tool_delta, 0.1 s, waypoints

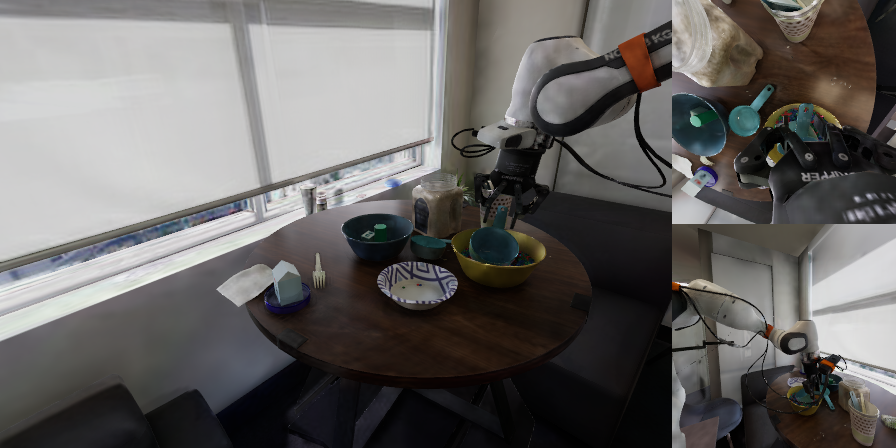R 331 308 687, -12 99 11, 89 15 -43, 50. Camera 406, -3 39 92, 100 7 0

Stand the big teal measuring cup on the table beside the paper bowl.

R499502496500500499499
